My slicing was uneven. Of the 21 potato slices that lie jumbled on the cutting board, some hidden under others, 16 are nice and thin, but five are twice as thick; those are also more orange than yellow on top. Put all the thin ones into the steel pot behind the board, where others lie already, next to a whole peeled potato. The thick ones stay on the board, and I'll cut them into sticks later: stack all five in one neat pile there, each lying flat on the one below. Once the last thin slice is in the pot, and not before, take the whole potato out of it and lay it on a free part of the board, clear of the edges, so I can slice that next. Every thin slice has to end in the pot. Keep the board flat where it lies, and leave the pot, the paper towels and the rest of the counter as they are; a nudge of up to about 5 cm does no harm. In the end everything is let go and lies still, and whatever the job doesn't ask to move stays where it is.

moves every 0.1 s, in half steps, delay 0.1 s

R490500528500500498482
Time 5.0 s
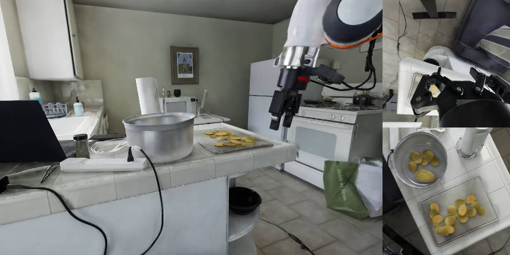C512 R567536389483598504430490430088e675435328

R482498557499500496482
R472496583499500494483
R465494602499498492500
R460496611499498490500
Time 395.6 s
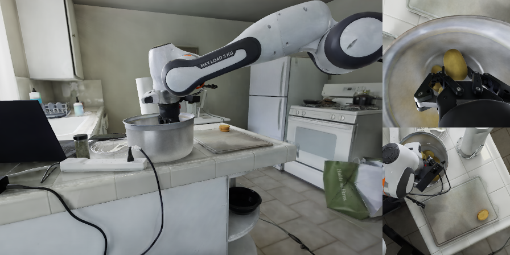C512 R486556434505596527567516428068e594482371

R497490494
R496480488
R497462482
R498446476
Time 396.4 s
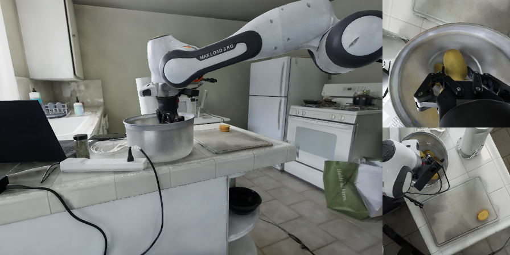C512 R484549432504596527567517428068e594482371

R507472481
R508480485
R508484485
R508486485
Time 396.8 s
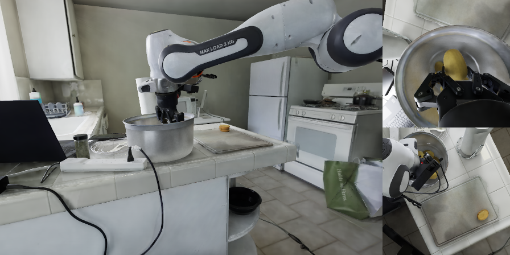C512 R484547432504596527567517428068e594481370

R508486485
R508486485
R506486487
R504488489
R505492493
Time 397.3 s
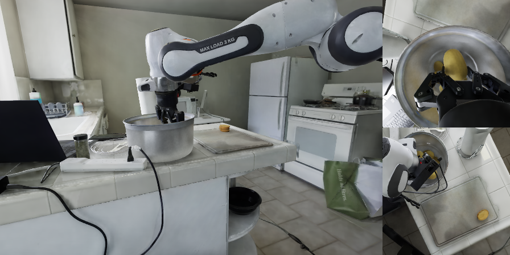C512 R484545430505596527567517428068e594481370

R504498497
R504504501
R504506501
R504506501
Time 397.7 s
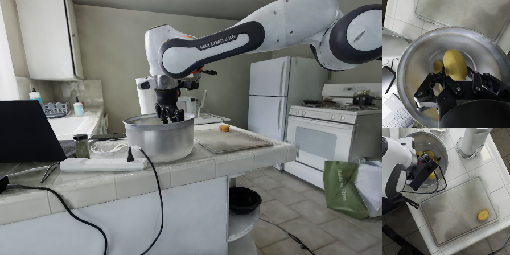C512 R485544430505596527568516428068e594480369

R502506502
hold
hold
hold
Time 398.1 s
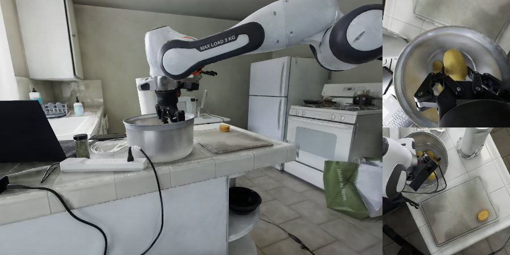C512 R485545429506596527568516428068e594480369

hold
hold
hold
hold
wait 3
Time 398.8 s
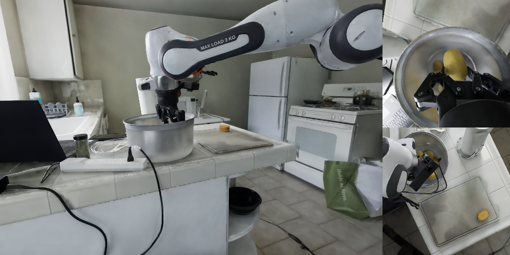C512 R485545430506596527568516428068e594480369

hold
hold
R492456499503500506490
R484414498506500513490
R484376498507500517490
